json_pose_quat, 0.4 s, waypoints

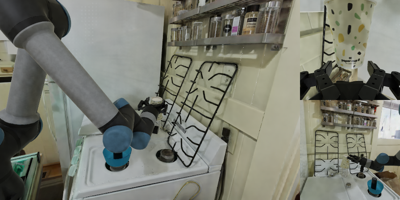R 636 93 229, 66 71 24, -74 67 4, 70. Camera 234 -558 478, 47 83 -31, 88 -48 5
{"arm": {"position": [0.636, 0.093, 0.229], "rotation": [0.714, -0.237, 0.571, 0.328], "gripper": 0.070}}

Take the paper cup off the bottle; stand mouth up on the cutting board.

{"arm": {"position": [0.652, 0.111, 0.220], "rotation": [0.714, -0.238, 0.571, 0.328]}}
